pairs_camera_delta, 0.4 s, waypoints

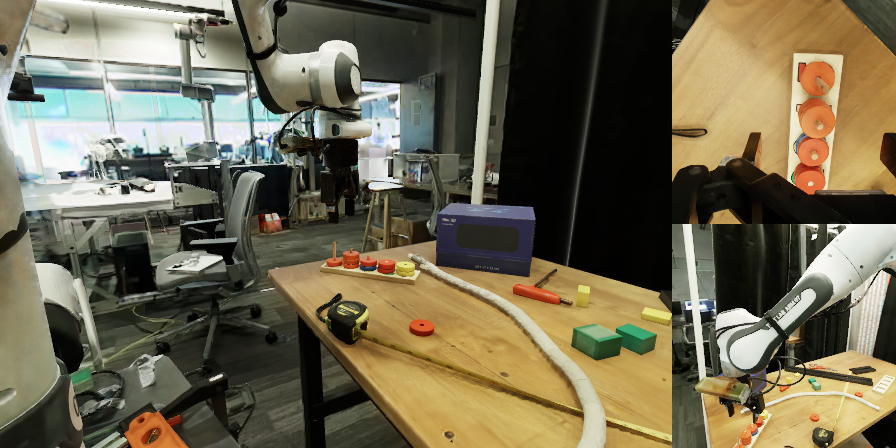R 13 -9 767, 1 98 21, 40 -20 89, 81. Camera 276, -2 -98 -21

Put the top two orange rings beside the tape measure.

position x=+19 y=+39 z=+13 rotation rx=+0.5 ry=+1.7 rz=-0.6
